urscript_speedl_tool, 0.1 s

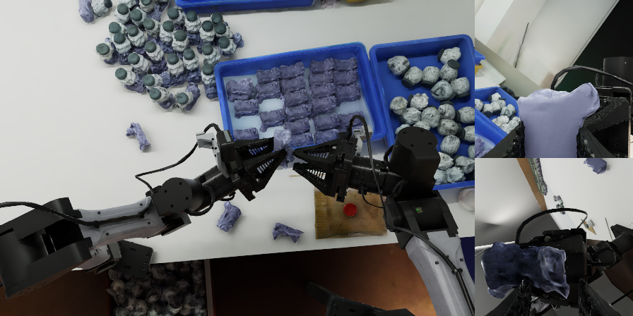R 112 690 143, -93 24 27, 5 82 -57, 35. L 70 679 162, 85 -26 46, 25 -57 -79, 33. Camera 952, 0 98 21, 100 0 0

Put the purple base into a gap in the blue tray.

speedl(in_tool([-0.006, 0.001, 0.013, 0.00, 0.00, 0.00]), a=5) # right
rq_move(160) # right
speedl(in_tool([0.000, 0.000, 0.000, 0.00, 0.00, 0.00]), a=5) # left
rq_move(196) # left
